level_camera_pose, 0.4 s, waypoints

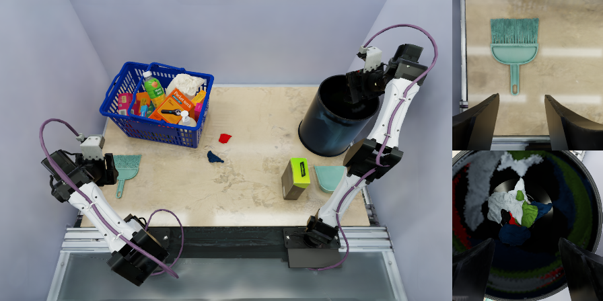R 468 689 612, -18 76 63, 94 -6 35, 80. L -398 786 348, -1 71 71, 100 0 1, 55. Camera 978, 1 88 48, 100 -1 0
R617672403482576563594494535080 L400697337499571571600500501055

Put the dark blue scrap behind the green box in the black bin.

R591660400473564572591493540080
